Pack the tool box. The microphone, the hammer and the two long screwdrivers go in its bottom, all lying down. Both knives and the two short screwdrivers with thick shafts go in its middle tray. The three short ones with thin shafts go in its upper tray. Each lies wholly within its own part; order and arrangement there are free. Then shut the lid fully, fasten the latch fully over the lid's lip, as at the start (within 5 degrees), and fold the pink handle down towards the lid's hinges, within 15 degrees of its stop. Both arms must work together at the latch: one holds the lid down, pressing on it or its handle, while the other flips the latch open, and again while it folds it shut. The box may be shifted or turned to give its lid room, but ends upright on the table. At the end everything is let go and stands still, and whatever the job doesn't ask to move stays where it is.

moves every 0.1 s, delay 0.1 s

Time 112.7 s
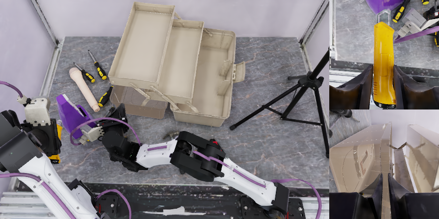C560 R452710379477506597500400507010 L413684334497576565600498506027

hold
R502499502
R502499502
R502499501
R502499501
R502499501
R502499501
R502502501500501500527 L497487506501501497490
R502504501500501500527 L494473511502502495490
R502505501500501500524 L493461516504504493490
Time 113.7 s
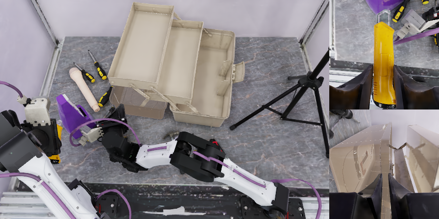C560 R451710377475506597500400507022 L413683334498577564600497507027

R509506502499504499500 L496453525506506494490
R517507504499507498500 L504455528507509494490
R520507505499508498500 L510459527507510494490
R527499494498511499500 L521469526506509496490
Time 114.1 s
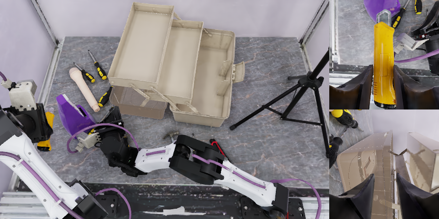C560 R448711374470507595501400507036 L410673341505576564599490504027

R532488484498513502500 L529477525505507498490
R535481481497514504500 L532484522504506499490
R540471481497518508500 L528486521505502502490
R545469485496521511500 L523487522507498504490
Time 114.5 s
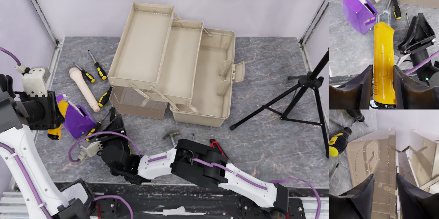C560 R450710365470509595503401510036 L421669347518576563598485490027

R547477492495522509500 L519487522508496505490
R545487498494521510500 L523489524510496503490
R540495501493519511500 L524493526510494502490
R535502505494517508500 L521494525509494501490
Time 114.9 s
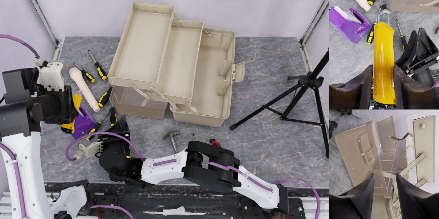C560 R456700358477509597520403514036 L431667351518574565598488486027

R531507508494515509500 L524491528511494500490
R527509509495514510500 L525487530512492500490
R525510510495513510500 L527487531512493499490
R526509511495512511500 L532485532512494499490
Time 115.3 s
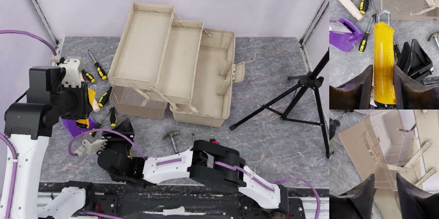C560 R458701357479513597534408519036 L442667355519571568598489483027

R527507511495512511500 L531485534511492499490
R527506512495511512500 L531485534511492499490
R529504511494511513500 L534481535510493500490
R532504510494510513500 L533475536511493500490
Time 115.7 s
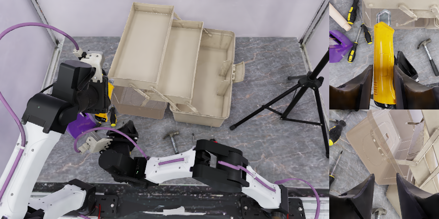C560 R460703356479515597548416524036 L454668361520569570598490482027

R535505510494511512500 L532470536512494500490
R538503509493511512500 L534467536512495500490
R541501508493512512500 L534467535511496501490
R543502508493512511500 L534467534510496501490
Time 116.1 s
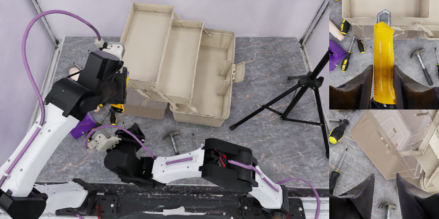C560 R465704354478519596562427529036 L465666368517568571598494482027

R544501508492512510500 L535471532509497501490
R544502509491512510500 L535474529508498502490
R544504509490512508500 L533475525507499502490
R543506510489512507500 L535478523506500501490
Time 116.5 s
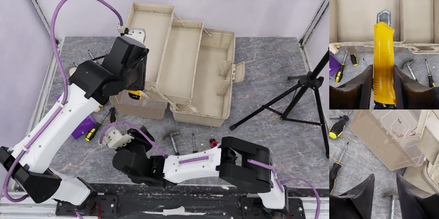C560 R471702351476525594573441534036 L478661376517565574598497480027

R542508511488512505500 L536482521505500500490
R541510512487512503500 L535484519505501500490
R541513512486512502500 L537491519504502499490
R541515511486512501500 L537497519503502497490
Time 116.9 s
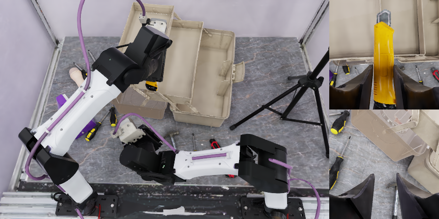C560 R476701350474534591581457539036 L491659381519565574597498476027

R541516510486512500500 L535500519503502496490
R541518509486512499500 L533507521502502495490
R540518508486512499500 L533510524502503494490
R540518508486512498500 L532511525503504492490
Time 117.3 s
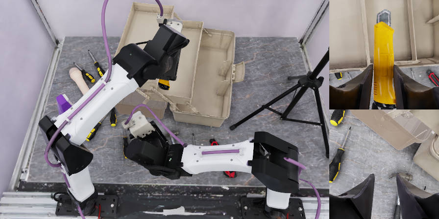C560 R481703349474545585586471542036 L500666385520568571596499474027

R541520507486512498500 L529515528502504492490
R541520507485512498500 L525519529502504492490
R541521506486512497500 L521525528501503494490
R541522504486512497500 L514534529500503496490
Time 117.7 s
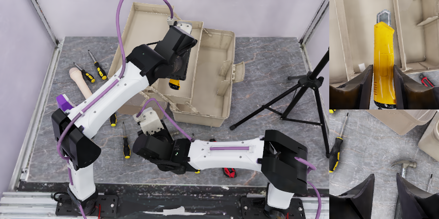C560 R486707347474557578589484542036 L508673389526569568595493470027

R541523503486512497500 L511536530500503497490
R542524502486512497500 L509534528500503496490
R544526499484513498500 L508529525502503496490
R545527496482513498500 L508525521503503496490
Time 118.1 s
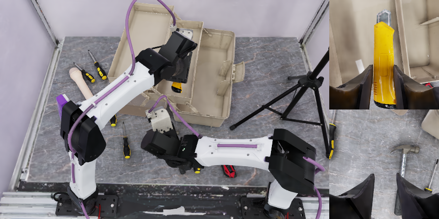C560 R491712344474568569592496539036 L510686394528573563595491469027

R540523500486512497500 L507514517504503497490
R533516504492510495500 L507512515505502497490
R525511508497508493500 L505512515506502498490
R523508511500506492500 L503514513505501498490
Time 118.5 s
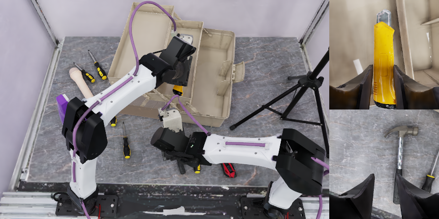C560 R497716341474576560594506533036 L512694396530573561594489468027

R524507513502506491500 L502508512505501499490
R524507514503506491500 L502502513506501498490
R524507514503506491500 L502502513506501498490
R522506513503506491500 L502504512505501499490
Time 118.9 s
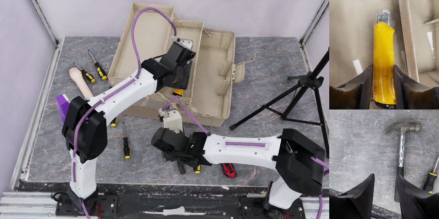C560 R497717340474577558594507533036 L512699396530573561594488468027

R518503512503505492500 L501503511505500499490
R512502508503503494500 L501502512505500499490
R505501505503501497500 L501505511505500499490
R500500503 L500504511505500499490
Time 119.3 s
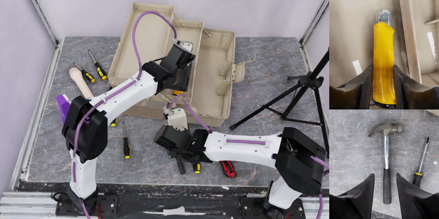C560 R503718343482578560596500528036 L512702396531573562594488467027

R498500501 L501501511505500499490
R498501500 L501497511505500499490
R497501500 L501494512505500499490
R497501499 L501495511504500499490
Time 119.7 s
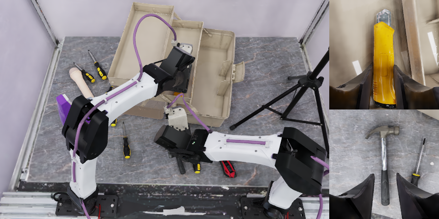C560 R503718343484577562596499527036 L512704396531572562594488467027

R497501499 L500495511504500499490
R497501499 L500496510504500499490
R498501499 L500496508503500500490
R498502499 L500498505
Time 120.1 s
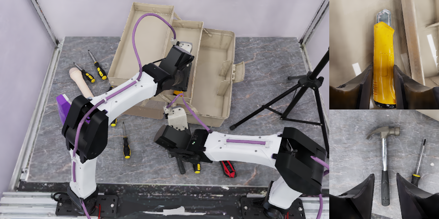C560 R503718344483577562596499528036 L512703398532571563594488467027

R499502498
R499502498
R499502498 L500497501
R499501499 L500496501
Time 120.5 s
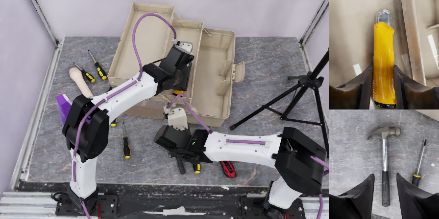C560 R503718344483577562596499528036 L512703399531570564594489466027

L500496501
L500496500
L501496500
L501496500
L501497500
L501497500
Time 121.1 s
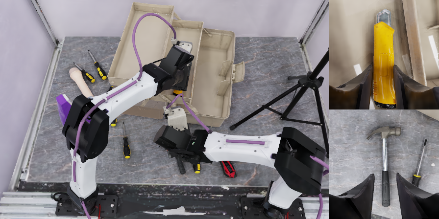C560 R503718344483577562596499528036 L512703399531570564594489467027

L501498499
hold
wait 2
L500500499500500500514
R500499499 L500500499500500500511
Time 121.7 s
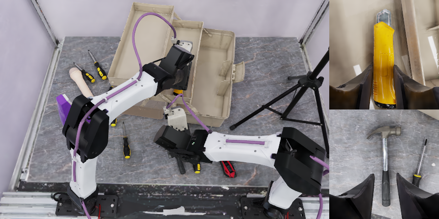C560 R503718343483577562596499528036 L512702399531570564594489467027

L500485498500500500510
L500470498
L500463498
L498461492500501500500
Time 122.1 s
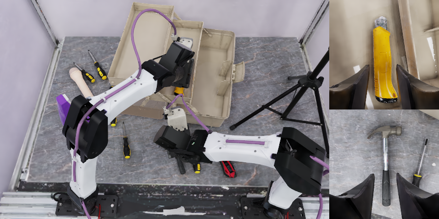C560 R503718343482577561596499528036 L513697400532568566594488467038

L494466484499501502500
L492473480498501503500
L491465475500501502500
L491457470503501500500
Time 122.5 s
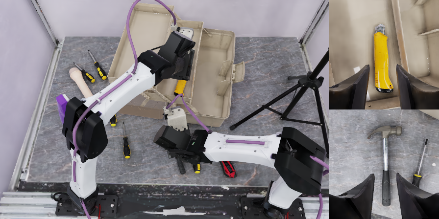C560 R503718343482577561596499528036 L512688400531568566594489467038

L491454467505502499500
L488452466506502499500
L484455467506501499500
L482463469504501500500
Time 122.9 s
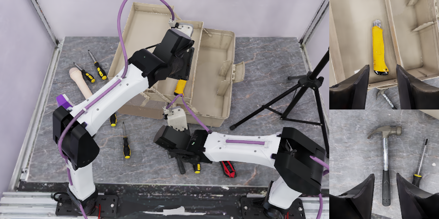C560 R503718343482577561596499528036 L511674392534564569593489464038

L477469470503501500500
L473473470502501501500
L472477471502502501500
L466483472501503503500
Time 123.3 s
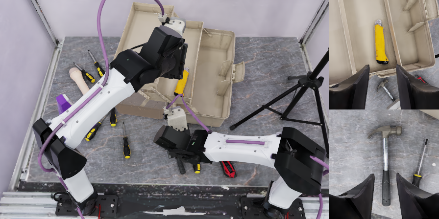C560 R503718343482577561596499528036 L506661385536558573592488464038

L461491474499504504500
L460498477498504505500
L456506481496505505500
L454512484496505504500
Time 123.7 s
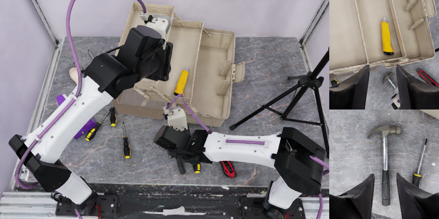C560 R503718343483577561596499528036 L495652379538555574592488462038

L456516485495506504500
L458521486495507503500
L461523486495509502500
L464527487495510502500
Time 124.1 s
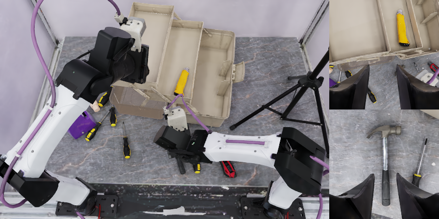C560 R503718343483577561596499528036 L480653377536556574592490463038

L466530488496510501500
L470532488497511500500
L473533489498511499500
L478535488499510498500
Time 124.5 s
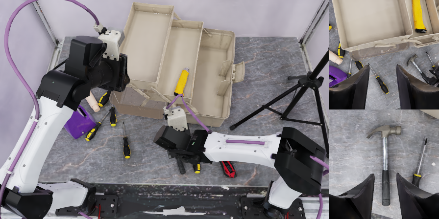C560 R503718343483577561596499528036 L465660374537560571592490461038

L483536487501510498500
L486537486502510498500
L489537482503508500500
L492536479505506501500
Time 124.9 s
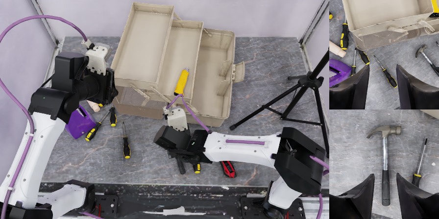C560 R503718343483577561596499528036 L456670370539561569590489459038

L495536477505505503500
L489536477504504504500
L483535480504502505500
L479536482502501506500
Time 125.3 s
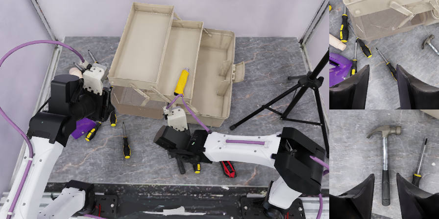C560 R503718343483577561596499528036 L452679362538559571590494457038

L477539483501502505500
L477540484501504504500
L478542485500505504500
L480543486500507503500
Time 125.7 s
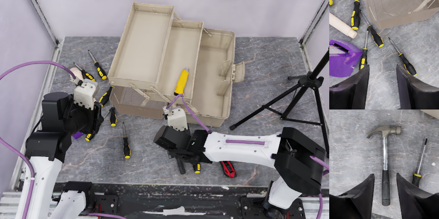C560 R503718343483577561596499528036 L442688357531559575592500462038

L483543488501508502500
L484543490502509501500
L485544494502509502500
L488543498503510502500
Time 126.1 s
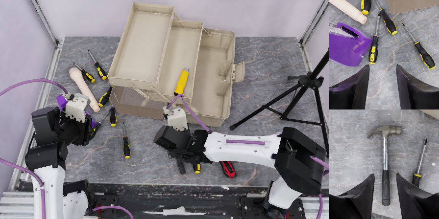C560 R503718343483577561596499528036 L432698354526559576593505464038

L490541501503510502500
L496532502503510501500
L499529504502509501500
L502526506501509502500
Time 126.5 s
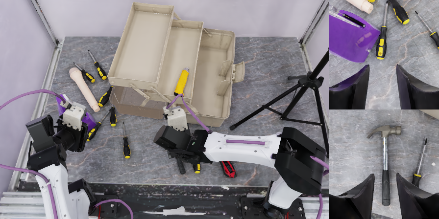C560 R503718343483577561596499528036 L425708354525560576592509462038

L502528505499508501500
L501527504498506501500
L502524502498505501500
L502522501498504501500
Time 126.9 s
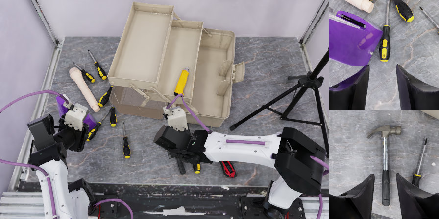C560 R503718343483577561596499528036 L424713356526561575590512458038

L502522500498504501500
L502523499497503500500
L502523498497503500500
L503523497496503500500
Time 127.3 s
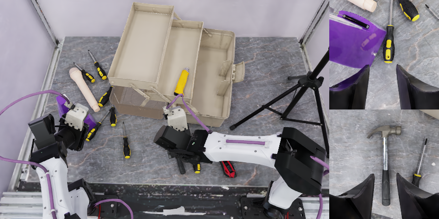C560 R503718343483577561596499528036 L423715357525561575590515458038

L504520496497503499500
L505517495498503499500
L507516494498503498500
L507515494498503498500
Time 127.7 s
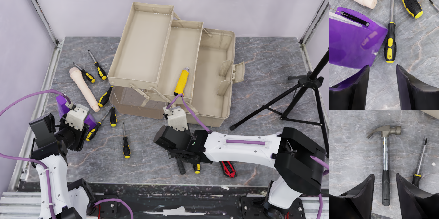C560 R503718343483577561596499528036 L422717358525563574589515457038

L508514494498503498500
L508514494498503497500
L507512494498502497500
L505506497499502498500
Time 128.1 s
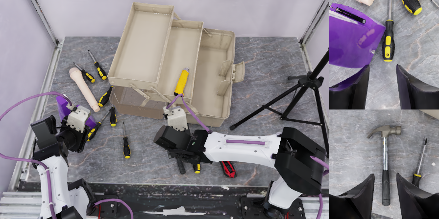C560 R503718343483577561596499528036 L422720357525564573589514457038

L505502500
L504500501
L503500501
L502500500
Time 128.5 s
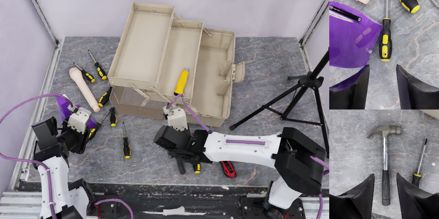C560 R503718343483577561596499528036 L423721356526564572589513456038

hold
hold
hold
hold
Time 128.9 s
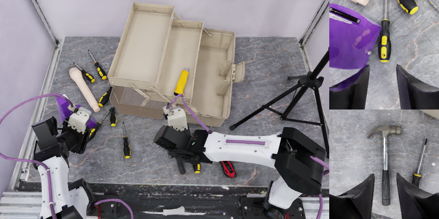C560 R503718343483577561596499528036 L423720356527564572588513455038

R498511506
R496519510
R496520511
R498528512
R501532510498500497500
R501532510498500498500
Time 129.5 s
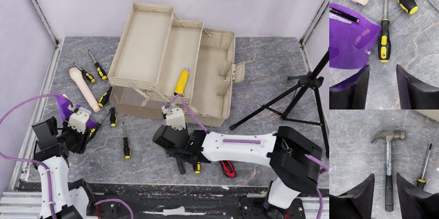C560 R501720345481576563596501528036 L423721356527564572588513455038

R500527507
R500524505
R500522504
R501523505
